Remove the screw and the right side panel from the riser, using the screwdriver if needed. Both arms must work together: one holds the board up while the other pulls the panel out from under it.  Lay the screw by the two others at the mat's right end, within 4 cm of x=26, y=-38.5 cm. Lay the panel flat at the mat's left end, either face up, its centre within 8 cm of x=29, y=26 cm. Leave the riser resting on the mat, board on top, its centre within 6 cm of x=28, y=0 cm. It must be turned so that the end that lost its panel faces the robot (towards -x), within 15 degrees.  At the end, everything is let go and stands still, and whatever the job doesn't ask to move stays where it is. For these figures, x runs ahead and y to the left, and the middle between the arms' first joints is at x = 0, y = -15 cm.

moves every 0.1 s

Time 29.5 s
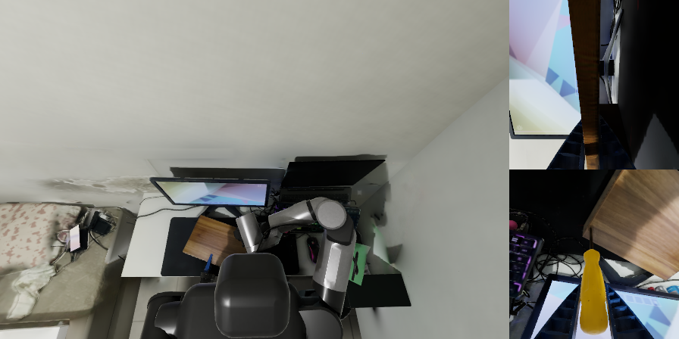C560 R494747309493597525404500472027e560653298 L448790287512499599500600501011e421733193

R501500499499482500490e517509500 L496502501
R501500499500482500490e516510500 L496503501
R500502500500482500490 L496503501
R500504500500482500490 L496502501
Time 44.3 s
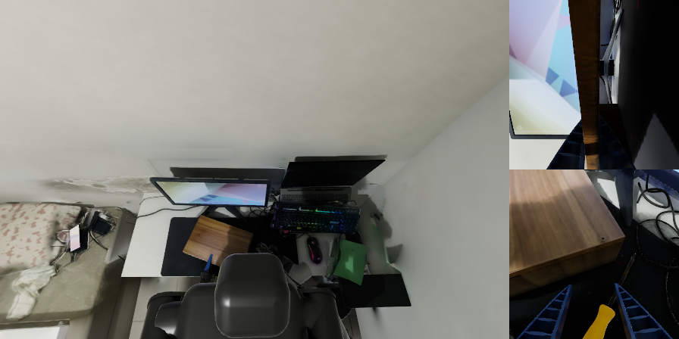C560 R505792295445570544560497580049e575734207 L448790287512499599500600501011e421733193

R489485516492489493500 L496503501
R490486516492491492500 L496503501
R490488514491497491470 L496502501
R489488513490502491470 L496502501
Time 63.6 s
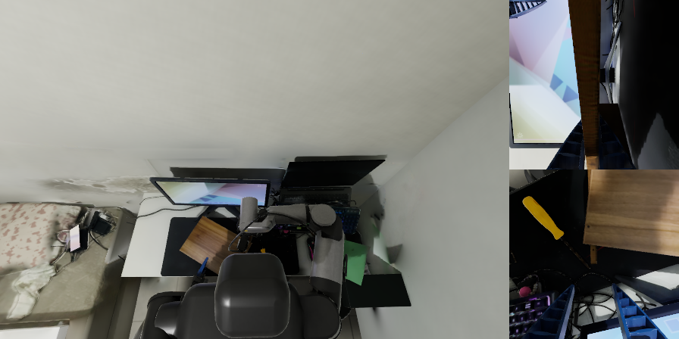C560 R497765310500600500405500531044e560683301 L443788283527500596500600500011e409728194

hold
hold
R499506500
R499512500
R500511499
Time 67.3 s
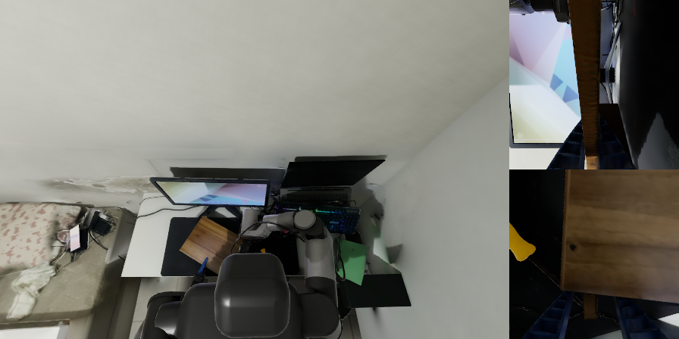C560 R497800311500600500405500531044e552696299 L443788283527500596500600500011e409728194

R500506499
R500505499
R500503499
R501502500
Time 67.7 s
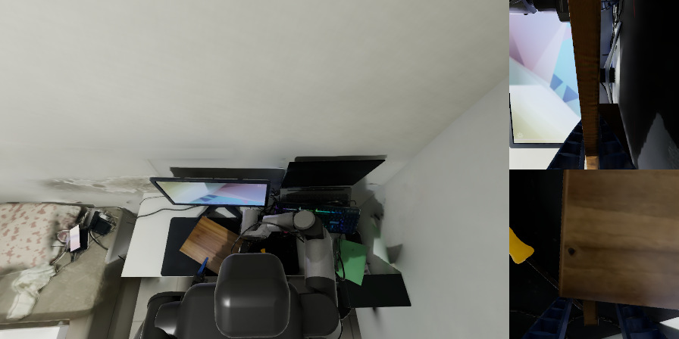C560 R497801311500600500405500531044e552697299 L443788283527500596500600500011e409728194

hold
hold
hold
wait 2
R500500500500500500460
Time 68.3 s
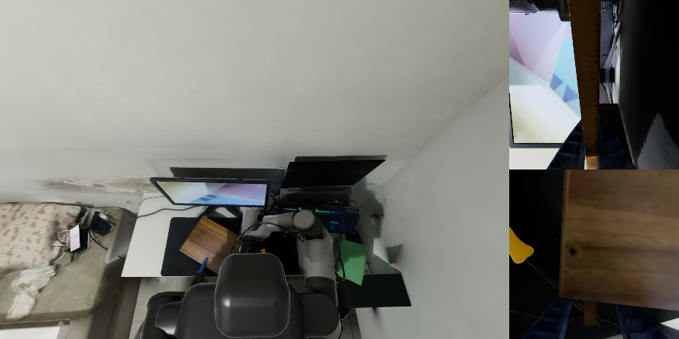C560 R497801311500600500405500531037e552697299 L443788283527500596500600500011e409728194

R500500500500500500460
R500500500500500500469
R500500500500500500488
R500500500500500500488
R500500500500500500487
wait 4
R500499500 L500497500
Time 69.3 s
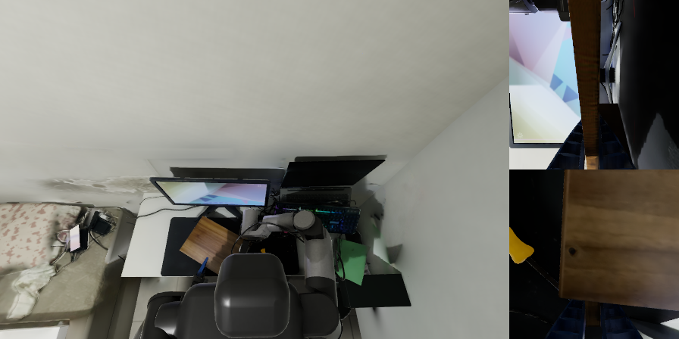C560 R497801311500600500405500531013e552697299 L444788283527500596500600500011e409728194

R500498499 L500495500
R503494499 L499492500
R506490499 L498490499
R510489500 L498490499
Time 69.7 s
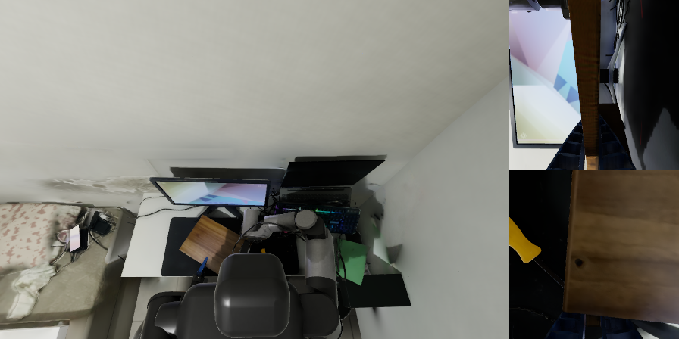C560 R498799310500600500405500530013e554695299 L444784283527500596500600500011e408726193

R510490498 L498492499
R510491499 L498494500
R510491498 L499496500
R512490498 L499498499
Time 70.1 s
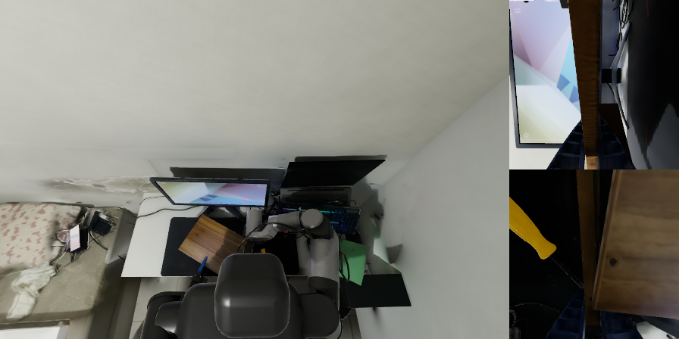C560 R502796308500600499405500531013e558693299 L444782283527499596501600500011e407724191

R512489498
R508492500
R505490501
R505487500
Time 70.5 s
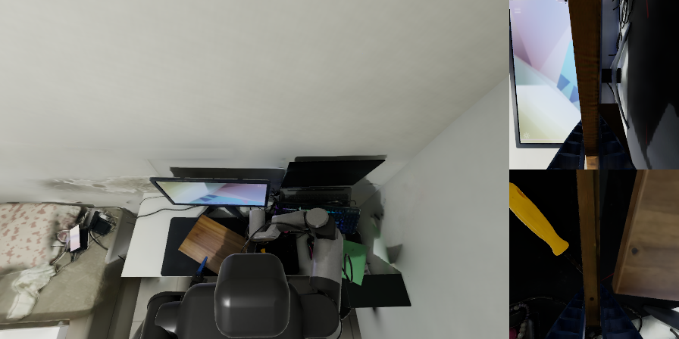C560 R506793307500600500405500530013e562690299 L444782283527500596500600500011e407724191

R505484500
R504484500
R504484501e510495499
R502484501e509495499 L499500500500501500490
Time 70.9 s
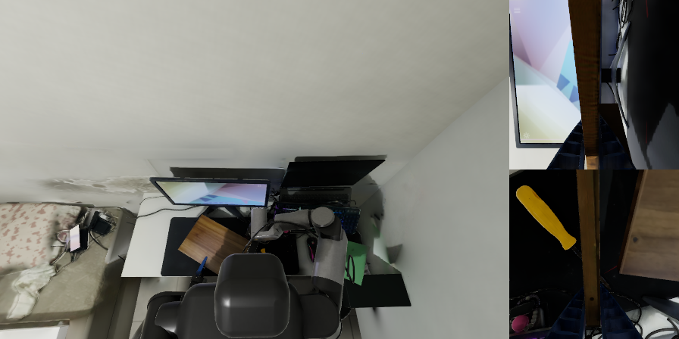C560 R507787307501600500405501530013e565687299 L443782283527500596500600500011e406724191

R501485500 L499501500501502500490
R500484500 L500501501501503501490
R500483502
R500483502 L500501500500502501490
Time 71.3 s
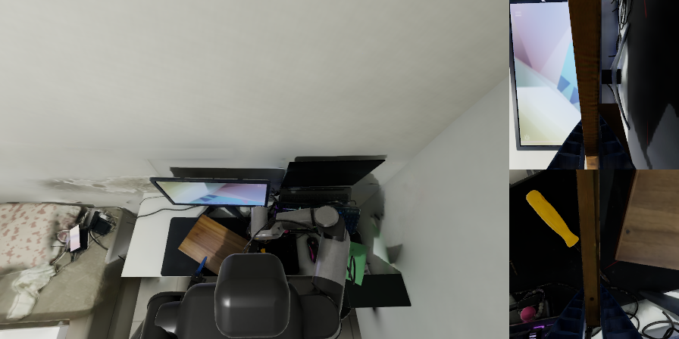C560 R507781307500600499405501530013e567684299 L443782283530500596499600501011e405724192

R501483502 L500501500500503500490
R500486501
R498486502501500501490 L499502500500504502490
R497485501 L498503499501507502490
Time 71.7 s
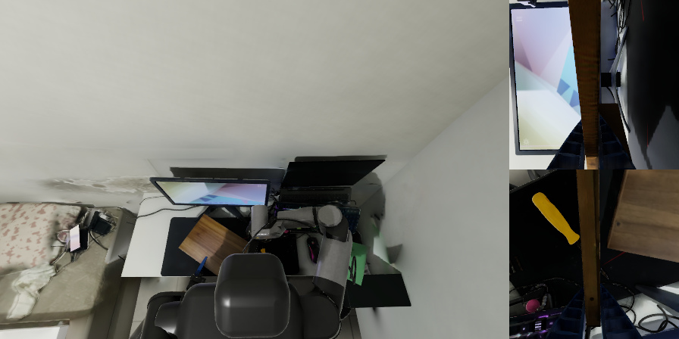C560 R507776307500600500405500530013e567681299 L443783283534500594498600501011e403723194

R497483502500500502490 L497504500501509502490
R497485502 L498503501501508503490
R493489504501499502490e498488501 L497504501501512504490
R488492503501498503490e495490502 L496507501501517505490
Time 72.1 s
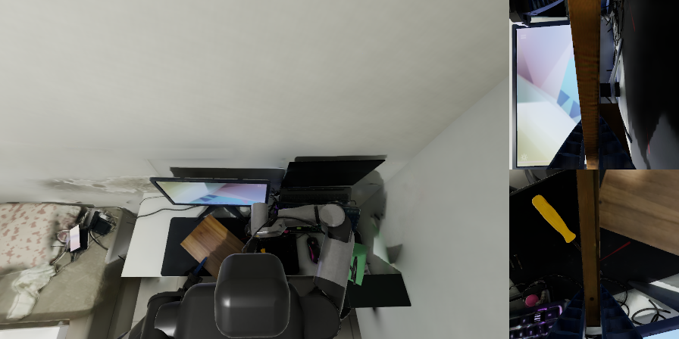C560 R505771307497600500404497529013e568678300 L443785283548501588494600503011e398723200

R486496503501497503490 L494507504502519507490
R485499503501498504490 L496505506502519507490
R489499502 L497502505501512504490
R490499502501499502490 L497502506501512504490
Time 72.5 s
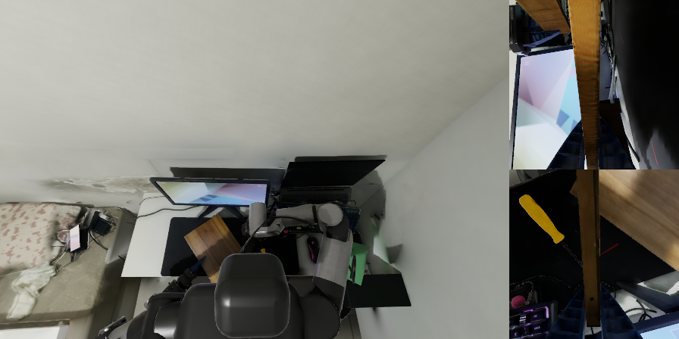C560 R500771308493600501404493527013e566677300 L442786284566503575488599507011e392722210

R487499502501498503490 L498502506501516505490
R489498501500498503490 L495501508501511504490
R490499502500499503490 L496500510501511504490
R487499502500499503490 L499501509501516505490e490494538
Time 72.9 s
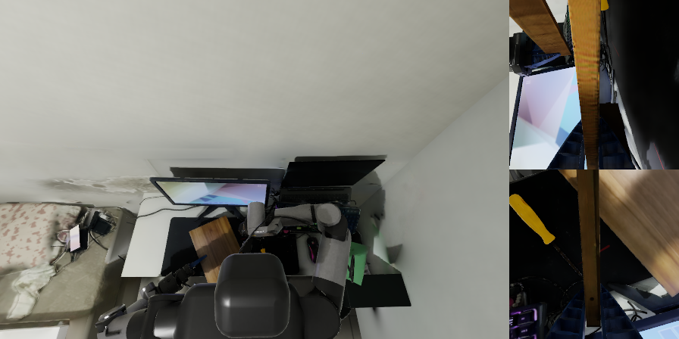C560 R496771309489599501404489524013e565678300 L442787286579507561484598510011e388721220

R490499501 L496499510501511504490e491493534
R489499501501498503490 L497499512501512504490
R486499502501498503490 L499501510501517505490
R490499502 L497499513502511504490
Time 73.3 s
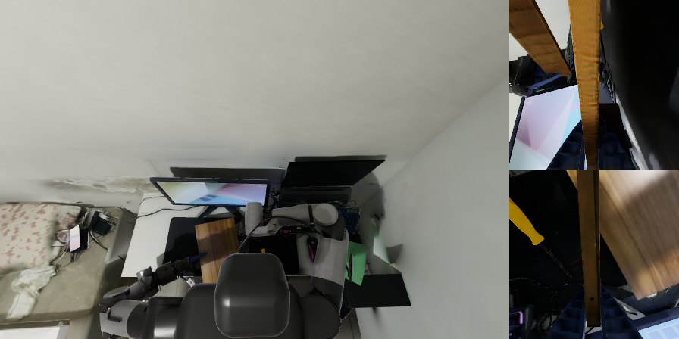C560 R492771309486599502403486522013e563679301 L442787290589510545481597516011e387719233

R489499502500499503490 L498500513502509504490
R487499502500498504490 L499503510500512505490e503497533
R490499501500499503490 L499500511501508503490e503496530
R490499501500499502490 L498500510501506502490
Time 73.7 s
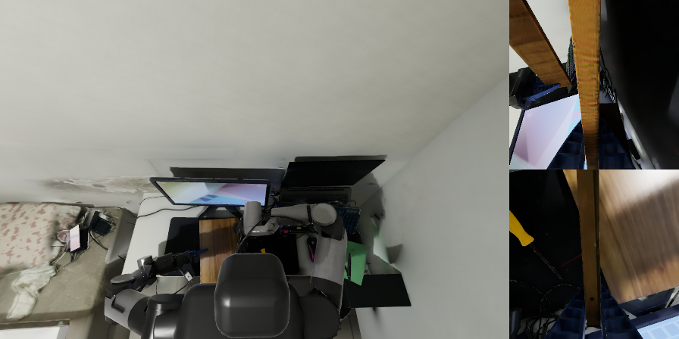C560 R488771310483598501404483520013e562680301 L443788293593514533479596520011e388719243

R486499502501498503490 L497505506500506503490
R489498501501498503490 L498503507500503502490
R490499502500499503490 L499502505
R487499503500498503490 L498503502500500500490e504501510
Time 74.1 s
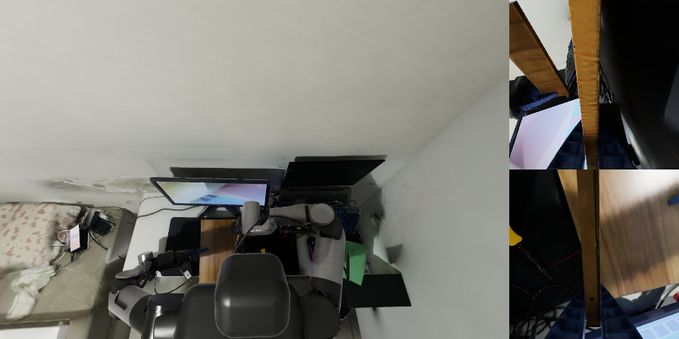C560 R483771311479598502404479517013e560681301 L443789294594515529478595521011e390720246

R490499501 L498502503e503499511
R489498501500499503490e498508500 L498501503500501501540
R486499502501499504490e498509499 L498501502500500501540
R490499501 L497503502499499502540
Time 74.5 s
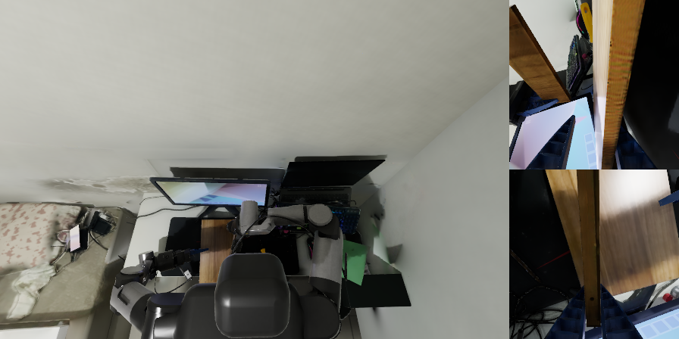C560 R479771311475597502404475515013e559684301 L443789294595515528479595521046e391720249

R490499500500499502490 L496504502499499502540
R487499502500498503490 L495504502499499503540
R489499501500499503490 L496504502499499503533
R490499501500499503490 L496503502500500502516
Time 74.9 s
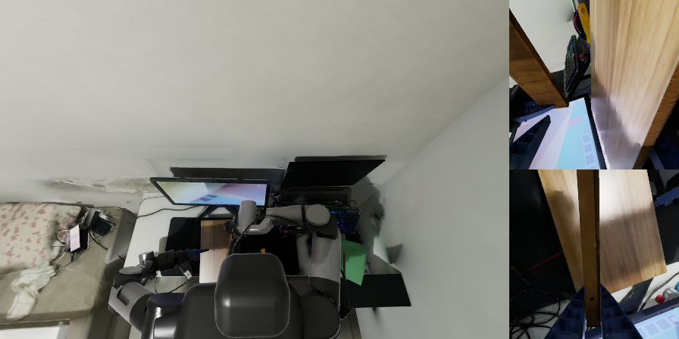C560 R475771312472596502405472513013e557685301 L443790294594517528477595521098e390719249

R487498502500498503490 L496504502500500502505e500496506
R490498502 L496504502e499496506
R489499502500499503490 L496505500498500503500
R486499502501498504490 L496505501499499503500
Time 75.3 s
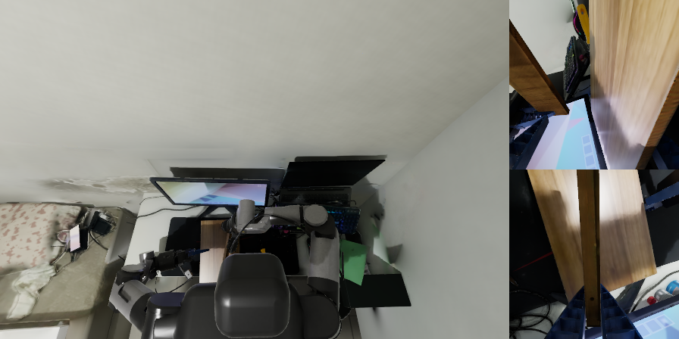C560 R471771312468595501406469510013e556686301 L443790294594517528477595521100e390719250

R490499501 L495505502499499503500
R490498501500499502490 L494504501499499503500
R486498502500499503490 L493505501499499504500
R489498501 L494504501499500503500
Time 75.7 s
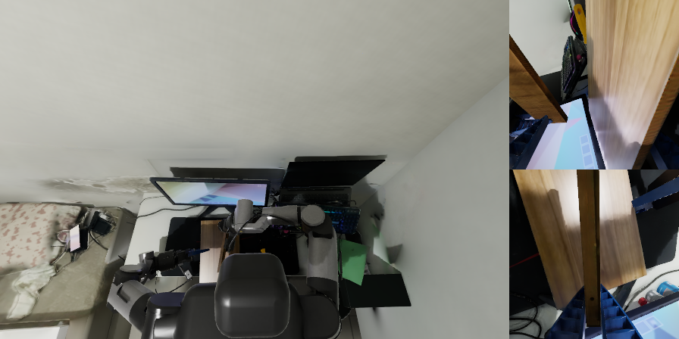C560 R467770313466594501406466508013e554687301 L443791294594519529475595520100e389718250

R490499501500499503490 L491504500499500504500
R487499502501498504490 L487504499498499506500
R490499501 L488504499498499505500
R491499501500499502490 L487504499498500506500
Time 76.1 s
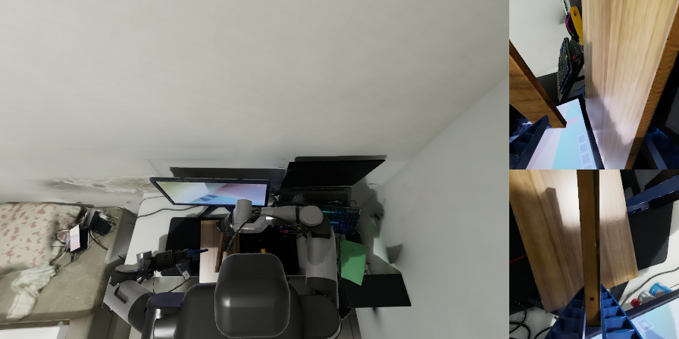C560 R463771313462593501408462506013e553688301 L441791293593523528471594519100e387714250

R489499502500498502490 L484504498498500508500
R488498501500499503490e496508498 L482503498498499508500
R489498501500499503490e497509498 L482502497498499507500
R489499501500499503490 L482502497497499508500
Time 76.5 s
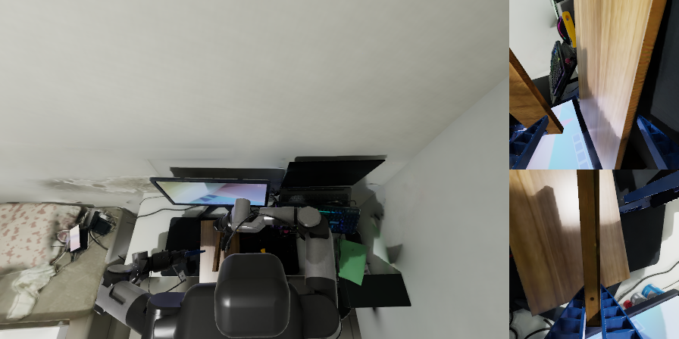C560 R459771314459591501409459504013e551691300 L436791292591532527463591517100e383708249

R489499502500499503490 L481502498498499508500
R489499502 L484497498498500506500
R489499501500499502490 L486493498498500505500
R488498501500498503490 L486491499498499505500
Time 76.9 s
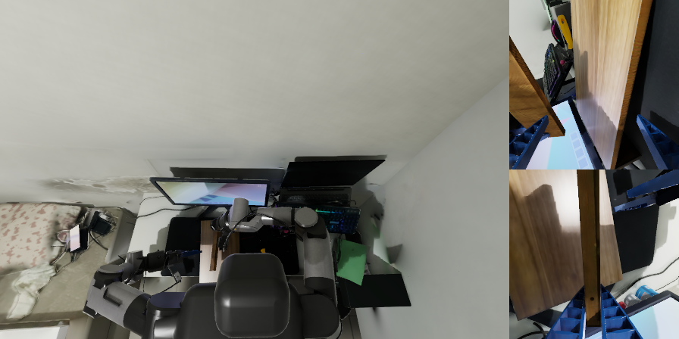C560 R455771315456590500410456501013e548692300 L432789291589538526458589515100e379701248

R489499501500499503490 L491490499497500504500
R491500501 L495489499497501503500
R491500500500499501490 L496488501497501503500
R490500501 L495488500496501503500
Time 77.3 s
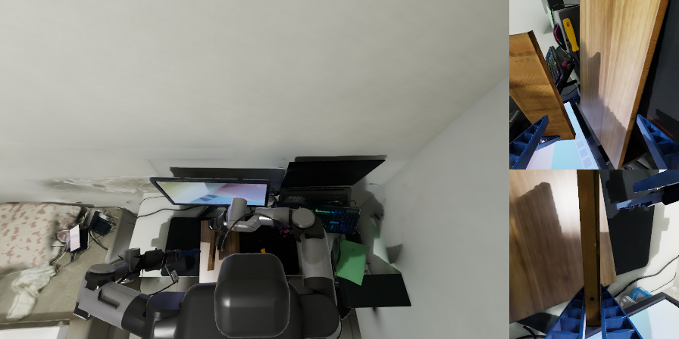C560 R451771315455589500411455500013e546693300 L432783290589540522456589512100e377694248

R493499501500500502490 L495493501498500502500
R493500501 L498495501497501502500
R493502501 L500493500495502503500
R491502500 L501489502495503503500
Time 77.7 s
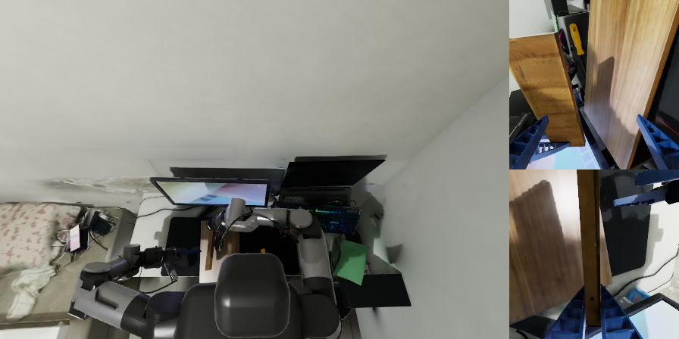C560 R449772315453589500411453500013e544694299 L433780289589542518456589510100e376690249

R491502500 L501489502495503503500
R493502500 L500492502495502503500
R492501500 L500493502495502503500
R491501501 L501494501495503502500
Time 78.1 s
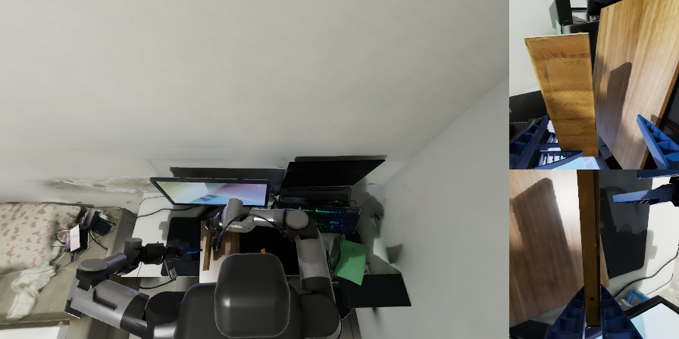C560 R446773315453589500411453500013e541695299 L436774289589544509455589505100e376685251

R491501501 L501494502496503502500
R491500500 L501495502496502503500
R492499500 L500496502496501503500
R492498500 L498498502497500502500
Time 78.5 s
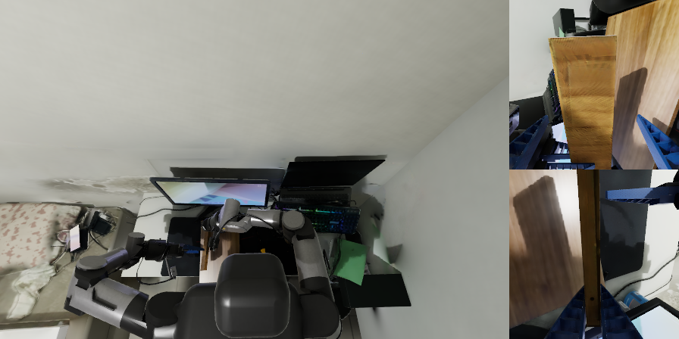C560 R443774315454589500411454500013e538696298 L438772289589545503455589502100e376682253

R492497500 L496500502
R492496500 L496500502499500502500e502495505
R493496501 L496500502498500502500e502494506
R494496501 L497500503
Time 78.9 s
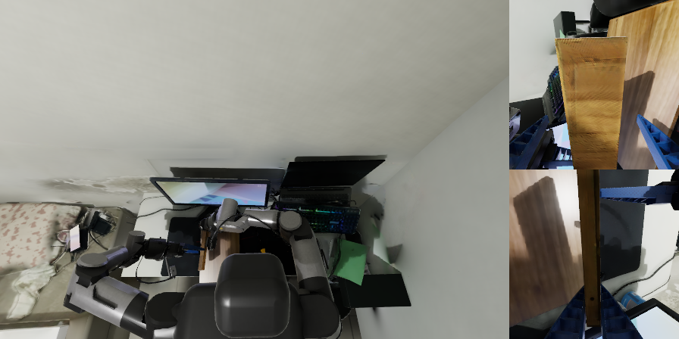C560 R440773315453589500411453500013e535695298 L439771289589546501454589501100e377681254

R494497500 L498501502499500502500
R495497500 L497501502
R496497500 L496502503
R496496500 L495503502
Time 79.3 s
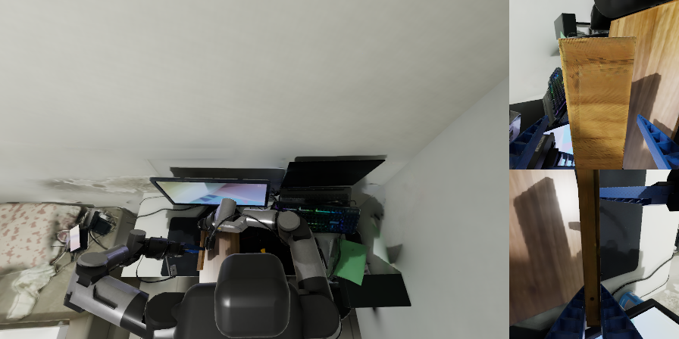C560 R439773315453589500411453500013e534695297 L439770289589546500454589501100e377680255

R495495500 L495503502
R494495500 L495503502
R494496500 L494503502
R495496500 L496502502
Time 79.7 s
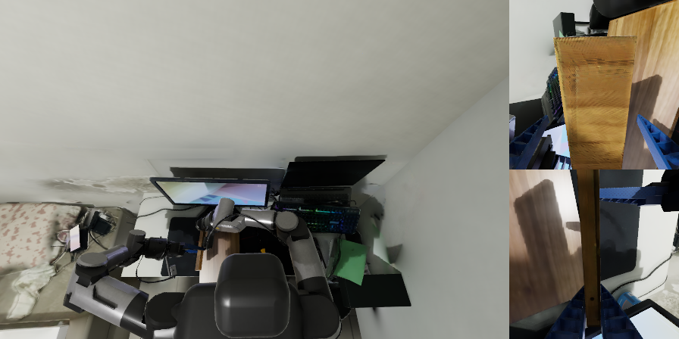C560 R437772315453589500411453500013e532695297 L439770289589546500454589501100e377680255

R495496500 L497501502
R495495501 L498501501
R496496500
R497497500
